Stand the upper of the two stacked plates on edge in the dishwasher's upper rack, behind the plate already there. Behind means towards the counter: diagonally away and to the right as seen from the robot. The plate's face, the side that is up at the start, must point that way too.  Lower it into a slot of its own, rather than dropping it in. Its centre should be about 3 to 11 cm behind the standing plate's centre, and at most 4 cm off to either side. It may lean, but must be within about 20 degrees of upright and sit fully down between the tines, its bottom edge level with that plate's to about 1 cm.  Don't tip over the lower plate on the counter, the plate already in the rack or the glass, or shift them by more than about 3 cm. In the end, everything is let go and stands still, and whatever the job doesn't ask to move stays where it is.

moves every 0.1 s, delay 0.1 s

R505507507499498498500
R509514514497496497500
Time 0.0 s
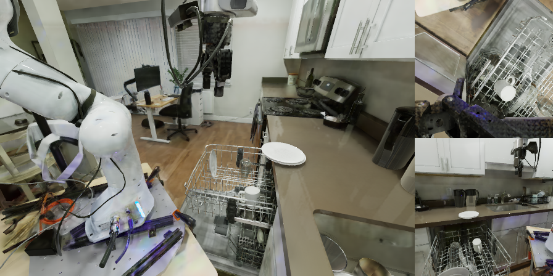C526 R506521358493600503466494594088e395470331

R516522524496494495500
R520528530494492493500
R520528529494492493500
R521529528493492492500
R522529528493492492500
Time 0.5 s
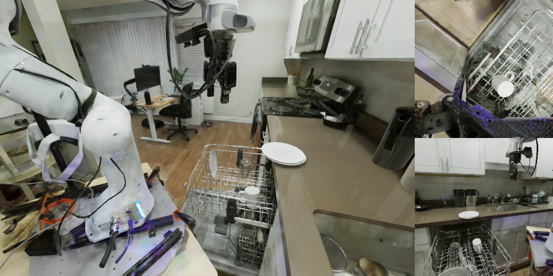C526 R511529367498600499458500591088e397468332

R524530529492492491500
R519523523494494492500
R520524524493494492489
R522525525493493492489
R524528529493492491491
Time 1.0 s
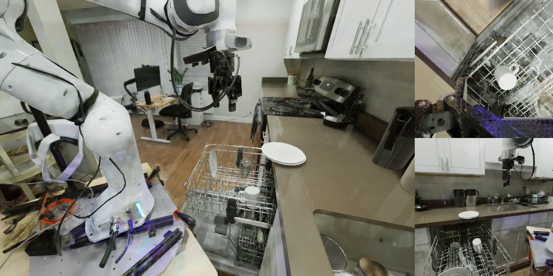C526 R518539377507599492449510586082e402465334

R520523524494493492500
R521524525494493492489
R523525526494493491489
R525528529493492490491
R520524524494493492500
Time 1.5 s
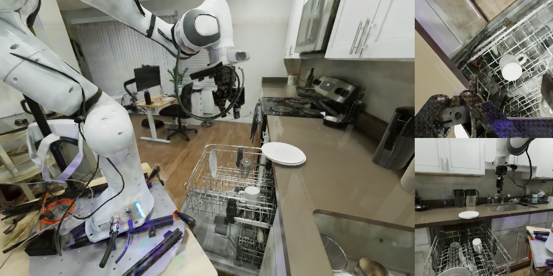C526 R525548386517598487442521579066e409462338

R521525526494493492488
R523525527494492492488
R526527530493491491490
R521523525494493492500
R522525526494492492488
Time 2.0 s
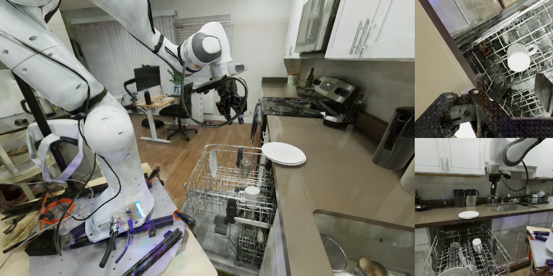C526 R532558396528594481436533570054e418459345

R525525527494492491488
R529527529493490490490
R525522525495493492500
R527523526495492492491
R531523528494492491491
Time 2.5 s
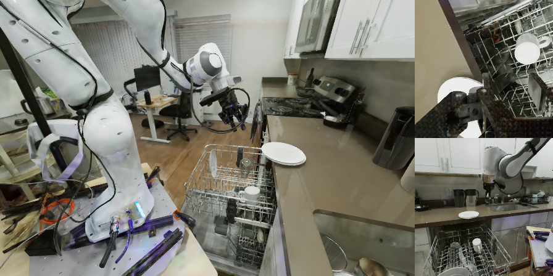C526 R537567404538590478433543560042e427457352

R534525532493490490494
R529522528495492492500
R530524530496492492500
R533524531495491491500
R535526533494489490500
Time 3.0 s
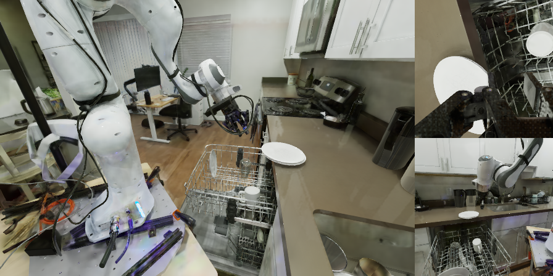C526 R546576412551583475431556546033e441458361

R529522528496492493500
R530524529496491493500
R531523529496491492500
R532522529495491490500
R527519526496492492500
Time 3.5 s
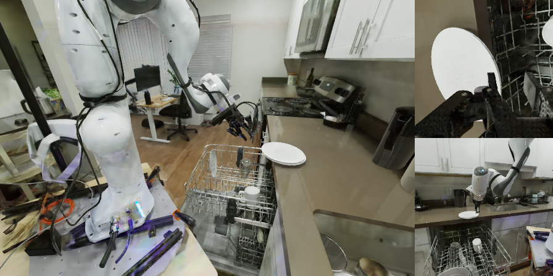C526 R553585420560576476432565534033e453461368

R524516524496494492500
R522512521496495493500
R520508518496496493500
R518506515497496493500
R516504513497497494500
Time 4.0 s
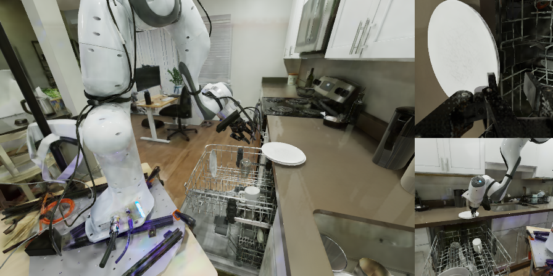C526 R560592427568570479434571523033e463466374

R514502510498498495500
R513501510498498495500
R513500509499498495500
R513501509499498494500
R512501508499498495500
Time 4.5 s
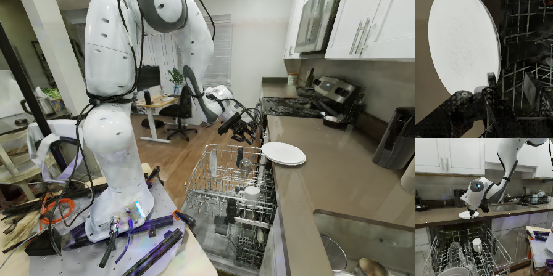C526 R563595429571568480435574518033e467468376

R511499507499499496500
R509498506499500496500
R509496505500500496500
R508495504500500496500
R507495503500501497500
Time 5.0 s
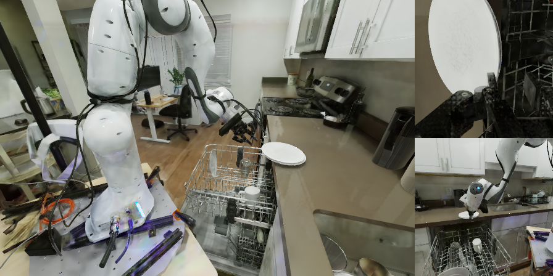C526 R564596430572566480436575517033e468469377

R507495503500501497500
R506497503
R504499502
R502500501
hold
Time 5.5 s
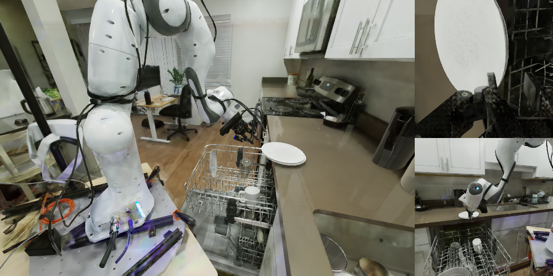C526 R565595431574564480438576517033e468469378

hold
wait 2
R503504495499500498500
R507509490499500495500
R511515487498500494500
R512518486498500494500
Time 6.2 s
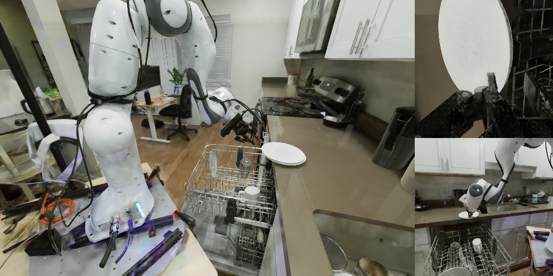C526 R567595430576562480441579516033e469470378

R509516489498500495500
R509513493499500496500
R509509497
R509507498
R507506498
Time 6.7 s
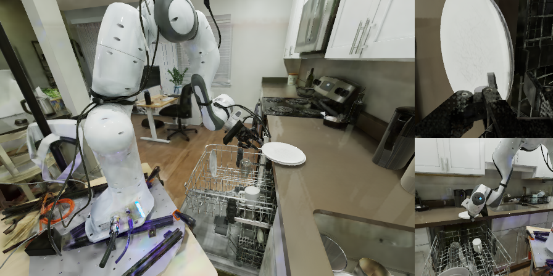C526 R571600426580557478445582515033e473473380

R507506498
R507507498
R507507498
R506507498
R504505499
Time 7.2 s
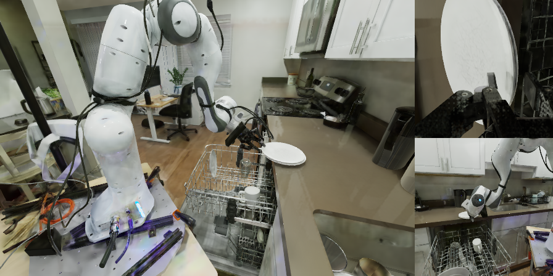C526 R573602425580556478446583515033e475475381

R502504499
R500503500
R500502500
R499502499
R499502499
R499502499500500500467
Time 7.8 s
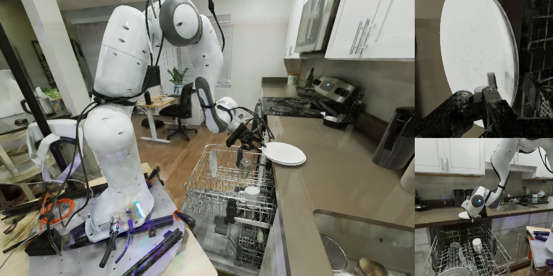C526 R574603425580556478446583515033e476475381

R499502499500500500467
R499502499500500500470
R500501499500500500481
R500500499500500500491
R499500499500500500495
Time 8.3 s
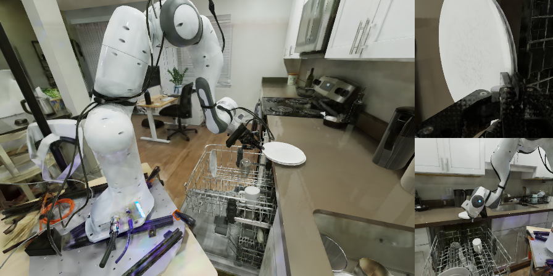C526 R574603425580556478446583514006e476476381

R499500499500500500495
R499500499500500500495
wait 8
R498492500
R497484500
R494470502
R492456504
R486440508500500502495
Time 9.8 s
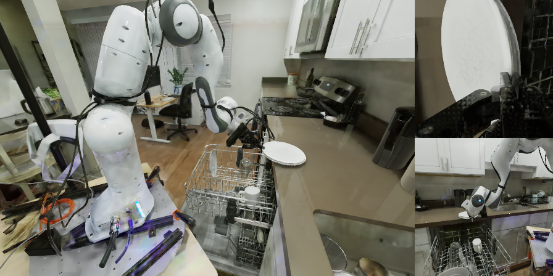C526 R575602425580555479447583515006e476475381

R481429512
R475422519501499509496
R471419524503499515496
R468425530504498521496
R468431533505497523496
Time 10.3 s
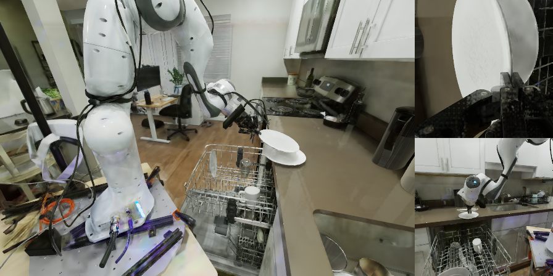C526 R570585431575562478441579519005e465467376

R470444536506496523496
R473454539507495523496
R482467532505495517496
R483474533505496518496
R481478535505497520496
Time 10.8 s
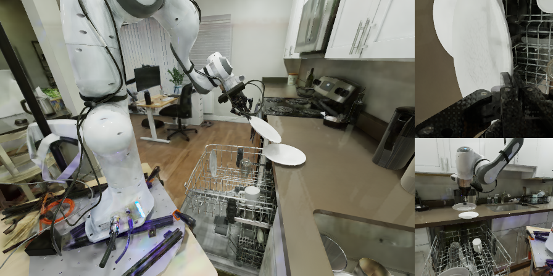C526 R557567443553583484420555525005e454462371

R478482541506497523496
R477484547507496524496
R477493550507496525496
R478501551508496526496
R479510551508496526496
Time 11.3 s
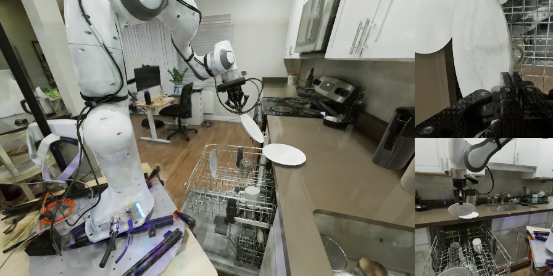C526 R546565454528596491409530528005e456463373

R481516550508496526496
R488512541507496520496
R490515538507496518496
R489518537508496518496
R488518535508497518496
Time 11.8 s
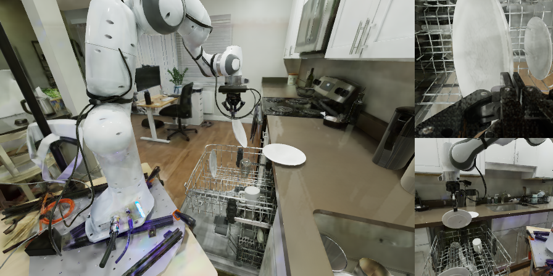C526 R539574465504600496405505529005e465468378

R488523534508497518496
R490527532508497517496
R490531531508497517496
R494520526507497512496
R495521525507497511496
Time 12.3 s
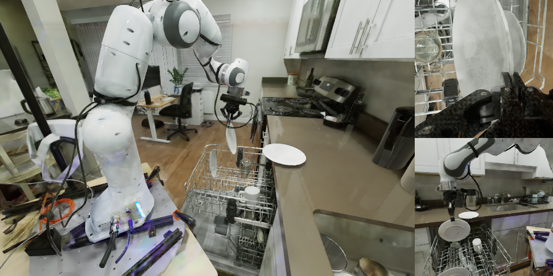C526 R533587471485599502406485529005e474475383

R496522524507497511496
R496523524507497511496
R497520522507497509496
R499518520507498508496
R500513519507498506496
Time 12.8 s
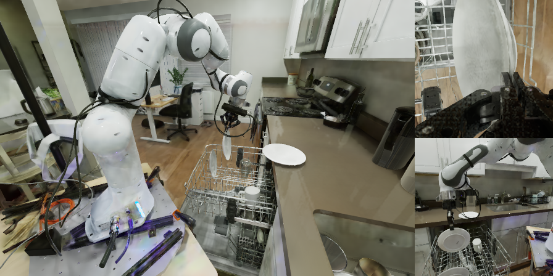C526 R530601474472596504408472528005e482483386

R502509519507498505496
R503506519507498504496
R503504519507498503496
R504500519506498502496
R504500518506498502496
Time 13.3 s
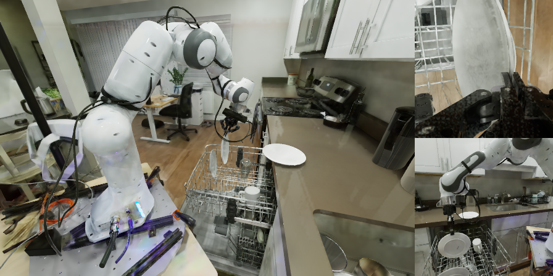C526 R529607475467594505410467528005e486487387

R504500518506499502496
R504501517506499502496
R503501517506499502496
R504498517506498501496
R505495517507498501496
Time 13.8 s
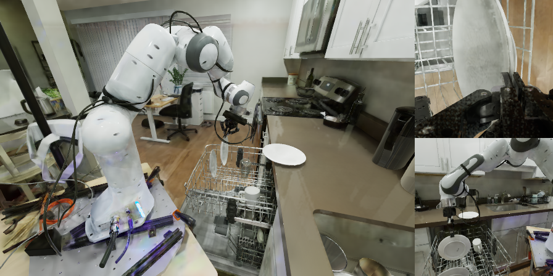C526 R528610475465594505411465528005e488489388

R505493516506498500496
R505492516506499500496
R505492516506499500496
R504493514505499500496
R502496509503499500496
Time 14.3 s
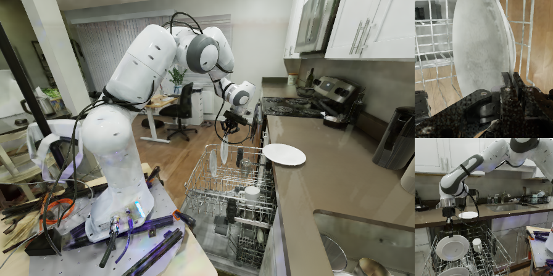C526 R529610477465593507411464527005e488490388

R501499505
R499501502
R500502500
R500502499
R501501498
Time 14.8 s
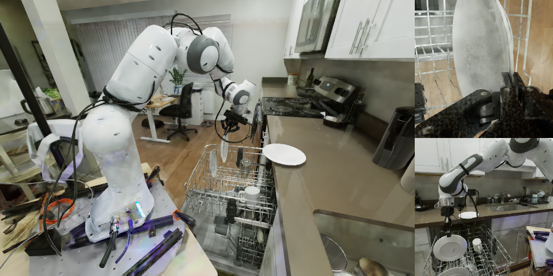C526 R529609480464593510410463524005e488490389

R501500498
R501500498
R501499499
hold
hold
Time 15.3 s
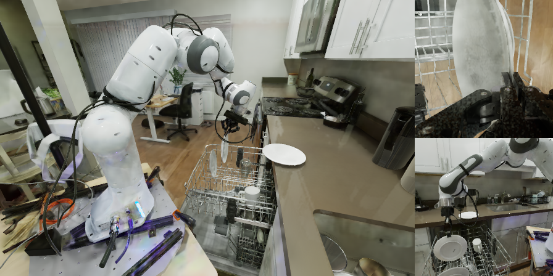C526 R530609480464593510410463525005e488491389

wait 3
R499507500
R499514502500499500496
R498524504
R498533507500498501496
R499541506
R501544505
